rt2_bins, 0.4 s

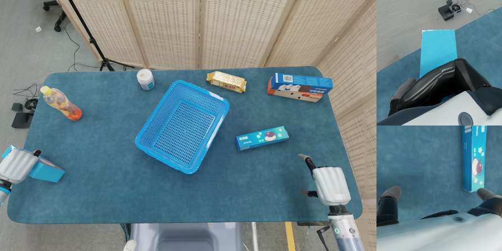R 355 -393 152, 41 17 -90, 89 13 43, 105, tips 11 70 136, 4 163 140, -6 84 87, -22 83 79, -40 84 73. L 380 593 118, 27 53 -81, 89 -46 0, 70, tips -7 81 131, 3 144 139, 14 80 94, 26 83 71, 44 81 67. Camera 229 -31 846, 39 3 -92, 3 -100 -3

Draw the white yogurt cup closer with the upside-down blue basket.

0 128 128 128 128 128 128 0 128 128 128 128 128 128 128 128 128 128 128 128 128 128 128 127 116 159 125 128 127 76 128 128 128 128 128 128 128 128 128 128 128 128 128 128 128
